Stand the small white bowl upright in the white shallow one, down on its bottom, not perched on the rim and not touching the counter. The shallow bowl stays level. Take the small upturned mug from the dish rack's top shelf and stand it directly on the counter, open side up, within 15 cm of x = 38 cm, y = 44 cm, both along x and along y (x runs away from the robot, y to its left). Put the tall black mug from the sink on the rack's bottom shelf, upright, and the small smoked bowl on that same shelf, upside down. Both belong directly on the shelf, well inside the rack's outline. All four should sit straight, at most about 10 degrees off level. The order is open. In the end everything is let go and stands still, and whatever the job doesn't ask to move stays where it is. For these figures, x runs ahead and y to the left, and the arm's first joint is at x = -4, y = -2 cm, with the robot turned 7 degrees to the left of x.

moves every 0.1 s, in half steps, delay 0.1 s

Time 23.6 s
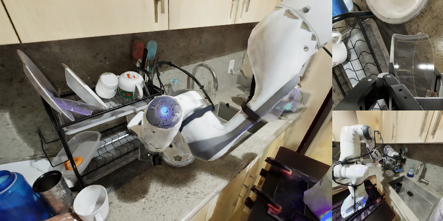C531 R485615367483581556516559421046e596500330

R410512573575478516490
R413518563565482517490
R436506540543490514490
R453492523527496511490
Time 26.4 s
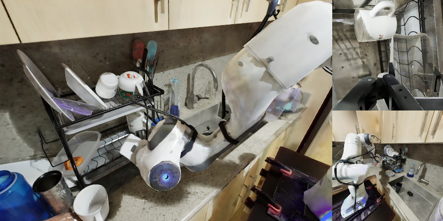C531 R471617381467547582517588456046e582512323

R427520583
R412530595
R403540599
R402548588
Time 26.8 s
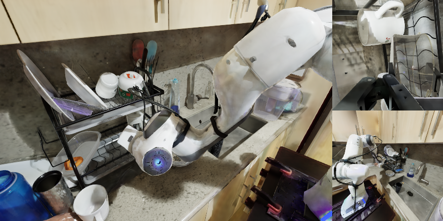C531 R465618393468547582516588455046e578516328

R405554579
R415556562
R425556549
R432554539
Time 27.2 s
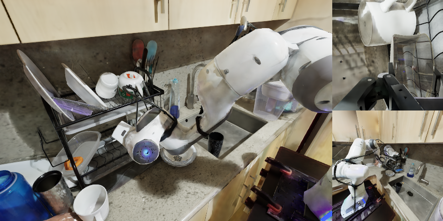C531 R457622403467547582516589456046e573524332

R436552536
R443548530
R447544527
R458538518
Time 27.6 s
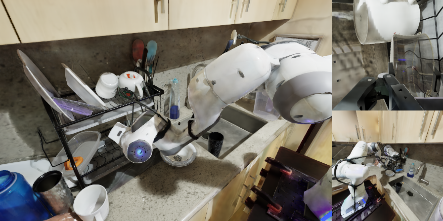C531 R452626409467546583516589457046e569531335

R465532508
R472526503
R476524500
R478522500496498496515
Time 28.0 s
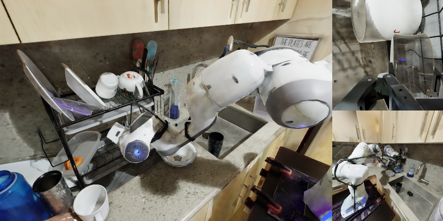C531 R450627410467546583516589457046e567535336

R480524500496498496515
R482520500496498496515
R486514503498498498509
R490508501
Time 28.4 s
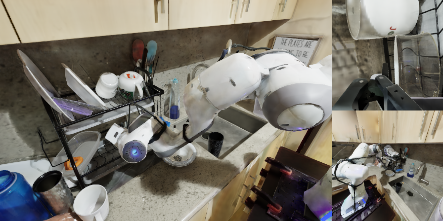C531 R448630410468548582518588456061e566537337

R496502502
R498498498
R502496498
R502496498
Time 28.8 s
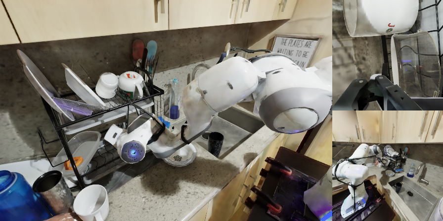C531 R447631410467548582518588456061e566539337

R504498498
R504498498
R504498498
R504498498
R504498498
R504498498
R514494483
R523492468
R538484448
R553476433
R570454423
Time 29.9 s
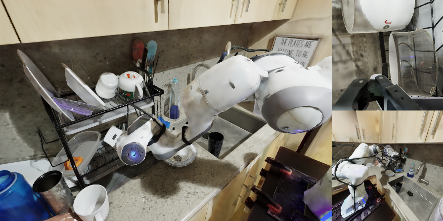C531 R447631406467549581520587455061e566537336

R584434422
R602414424502506504500
R616404428501506506500
R644416451492514517500
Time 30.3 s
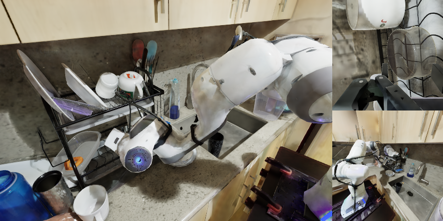C531 R454624394466549580520587455061e572526330

R666430473483522528500
R684464511470530541500
R693488540458536552500
R695510558452540559500
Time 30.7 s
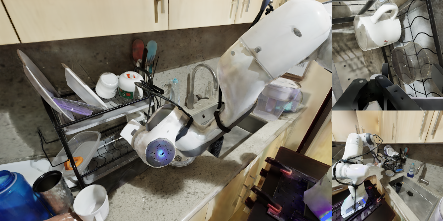C531 R471615390467552579503584446061e584510329

R692520564447542563500
R688524564447546563500
R683524561447546563500
R677524557451552561500
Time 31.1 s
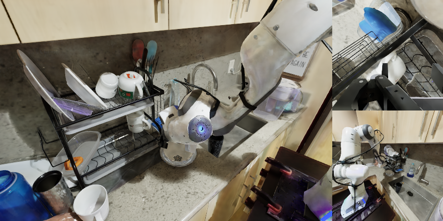C531 R500620402466562571463560429061e598499336

R671524556456556560500
R667528555464566555500
R663532553471572551500
R658542550475578544500
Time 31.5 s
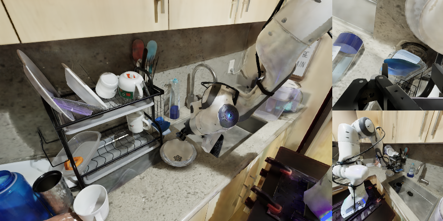C531 R524626412470567568429532437061e606495342

R656548550478582540500
R654558548482586534505
R654566544485590531505
R652582530489590527516
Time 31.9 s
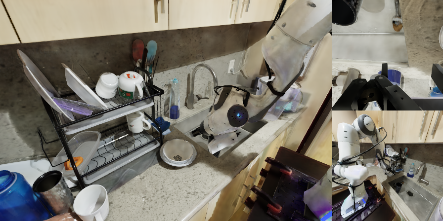C531 R546635418486572568406512468066e608495345

R649594517494592521512
R630592507498582518519
R610584503503570512510
R570554505505546509509
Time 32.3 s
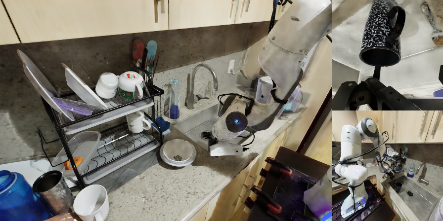C531 R565649419507576565400503508087e604498348

R539528508505528507500
R519508512506516505500
R509496515506510505500
R506494517506508503500
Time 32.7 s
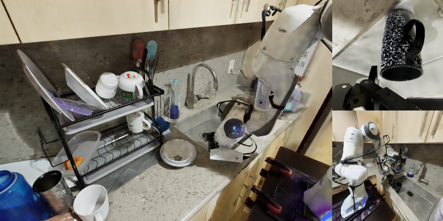C531 R569653418512576564402501517087e600500349

R506494517506506503500
R503494514506504503500
R501496508
R498496504
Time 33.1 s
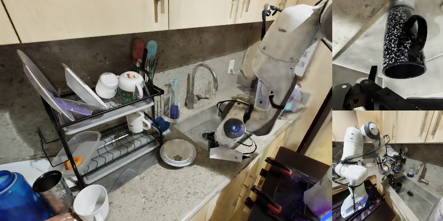C531 R570652419514575565402500521087e600500349

R498498502
hold
hold
hold
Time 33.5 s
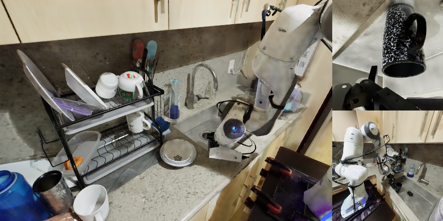C531 R570652420513574566402499521087e600500349

hold
R497510510500510500500
R492520519500520500500
R497538534498520498500
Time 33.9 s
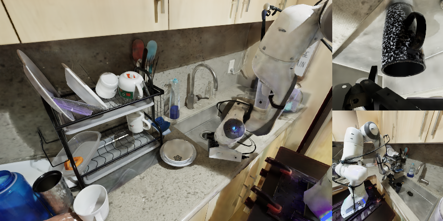C531 R570652420514574566402499522087e599501349

R501556544498512496500
R511564551496506496500
R515568554
R513560552
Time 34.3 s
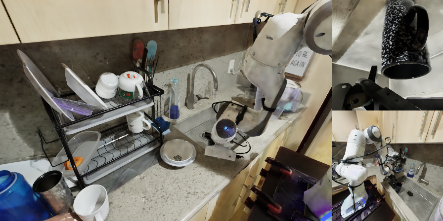C531 R571657428519573565404499529087e594506353

R509552551
R507542547
R507536545
R506530539
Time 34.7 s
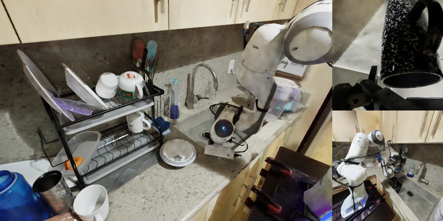C531 R573662435520573565404500529088e591511358

R507526533e497524534
R504522521e499516526
R501518508
R500514500
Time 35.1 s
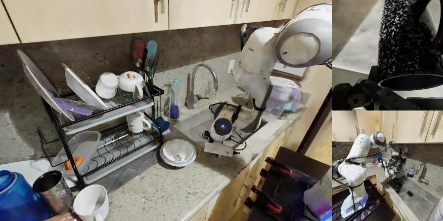C531 R574664440520573565405499530088e590513361

R496512496
R497512494
R497512494
R498512496498498500460
